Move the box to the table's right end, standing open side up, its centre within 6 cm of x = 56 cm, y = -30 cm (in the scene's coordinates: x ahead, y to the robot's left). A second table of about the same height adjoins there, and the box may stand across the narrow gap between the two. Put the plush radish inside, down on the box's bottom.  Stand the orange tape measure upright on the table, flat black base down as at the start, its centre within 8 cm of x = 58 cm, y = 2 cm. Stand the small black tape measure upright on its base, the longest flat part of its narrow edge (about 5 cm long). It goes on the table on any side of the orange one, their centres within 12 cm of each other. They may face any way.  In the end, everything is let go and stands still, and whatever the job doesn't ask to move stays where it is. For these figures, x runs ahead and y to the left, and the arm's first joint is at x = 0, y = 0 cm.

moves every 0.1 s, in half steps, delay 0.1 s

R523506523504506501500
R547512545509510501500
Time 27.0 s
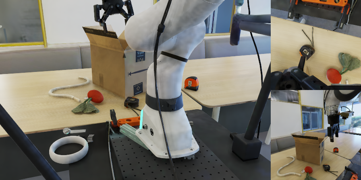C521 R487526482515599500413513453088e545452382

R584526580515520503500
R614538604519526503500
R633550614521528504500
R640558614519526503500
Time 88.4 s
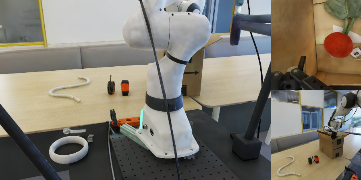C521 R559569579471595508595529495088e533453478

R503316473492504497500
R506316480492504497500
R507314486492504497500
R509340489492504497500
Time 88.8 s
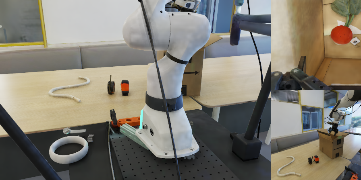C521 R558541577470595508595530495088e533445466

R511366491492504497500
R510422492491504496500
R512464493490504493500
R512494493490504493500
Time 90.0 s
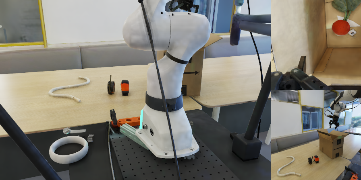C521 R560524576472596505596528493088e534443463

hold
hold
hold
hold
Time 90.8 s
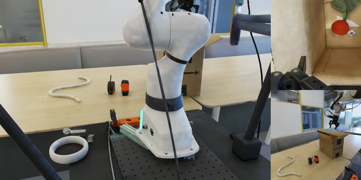C521 R560525576472596505596528493088e534444463

hold
hold
hold
hold
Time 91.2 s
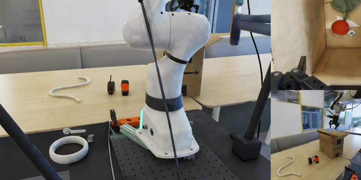C521 R560525576472596505596528493088e534444463

hold
hold
hold
hold
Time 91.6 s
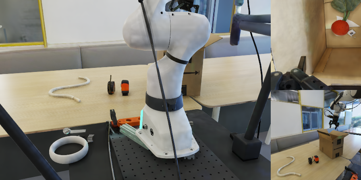C521 R560525576472596505596528493088e534444463

done
